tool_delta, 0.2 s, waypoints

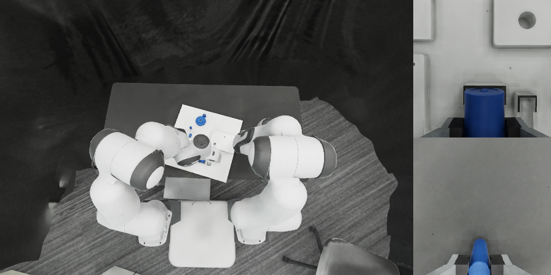R 260 1131 332, 0 100 0, 96 0 -29, 16. L -37 1135 254, -1 100 -2, 96 0 -29, 32. Camera 1177, -1 95 31, 100 1 0

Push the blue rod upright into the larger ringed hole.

R500500500500500500484 L501500508500500500489
